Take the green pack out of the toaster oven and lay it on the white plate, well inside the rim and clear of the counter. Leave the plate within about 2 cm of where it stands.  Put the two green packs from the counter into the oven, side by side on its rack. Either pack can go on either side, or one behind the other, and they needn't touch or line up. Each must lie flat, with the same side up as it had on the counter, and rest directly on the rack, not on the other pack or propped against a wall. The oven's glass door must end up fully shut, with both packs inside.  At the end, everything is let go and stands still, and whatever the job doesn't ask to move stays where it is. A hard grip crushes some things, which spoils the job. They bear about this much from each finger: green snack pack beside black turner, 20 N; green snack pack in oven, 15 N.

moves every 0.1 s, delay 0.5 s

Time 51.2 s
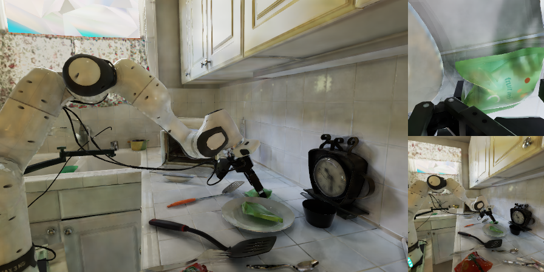C509 R554586451548587502496500600087e422485413

R497500498500500501488
R497500498499499501490
R497500498499499501490
R501498502499499501490
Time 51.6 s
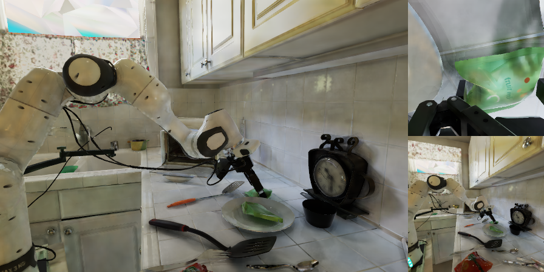C509 R554586451549587502496500600072e422485413

R506495507
R512493512
R517491515
R517481513
R515471510
R509461508
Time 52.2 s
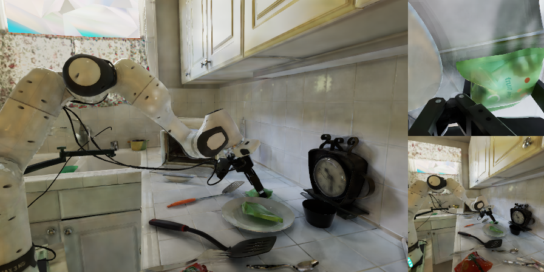C509 R555586452549587503495499600071e423485413

R504454508500498501490
R489460510501494501490
R476468513502490501490
R457477519504484502490
